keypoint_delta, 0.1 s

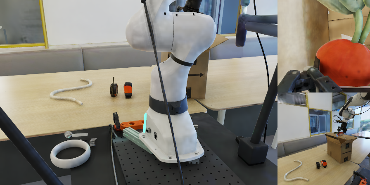R 241 131 1325, -26 95 20, 96 27 -6, 70. Camera 489, 0 35 94, 100 0 0

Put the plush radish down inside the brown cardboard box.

R497506497536513488460491492
